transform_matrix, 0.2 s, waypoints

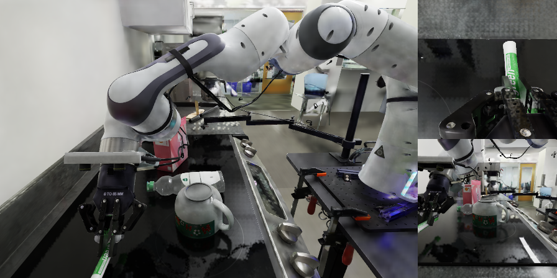R 759 228 46, 0 71 -70, 100 0 0, 16. Camera 573 511 403, -3 -91 -40, -100 4 0
matrix: -0.003 1.000 -0.002 0.759 0.702 0.004 0.713 0.228 0.713 0.000 -0.702 0.046; gripper: 0.016

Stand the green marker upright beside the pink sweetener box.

matrix: -0.066 0.996 -0.051 0.724 0.855 0.083 0.512 0.161 0.514 -0.010 -0.858 0.151; gripper: 0.000
